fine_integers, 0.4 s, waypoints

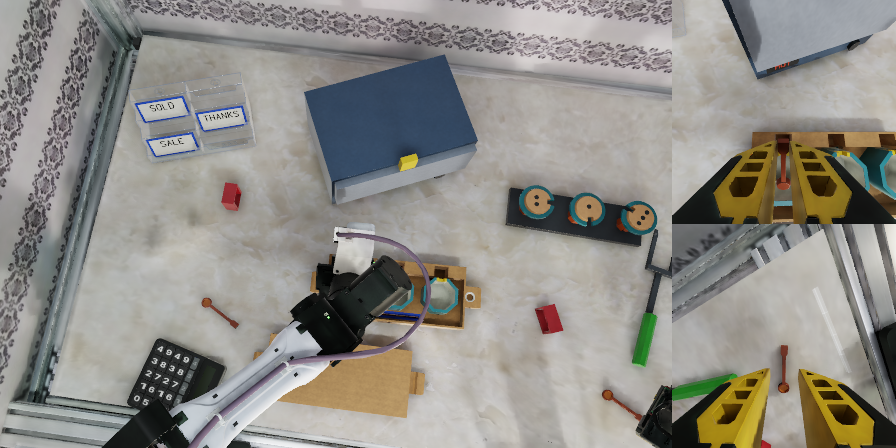R 158 -428 58, -8 -15 -99, -87 49 -1, 26. L 341 74 87, 60 -2 -80, 2 -100 4, 9. Camera 188 83 946, 24 3 -97, 13 -99 0
15773,-42783,5792,15148,-25802,1385,2605,34134,7431,8665,29469,545,9875,904

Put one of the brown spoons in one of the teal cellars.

15767,-42778,5785,15147,-25797,1368,2592,33931,7198,6250,29996,244,9327,0
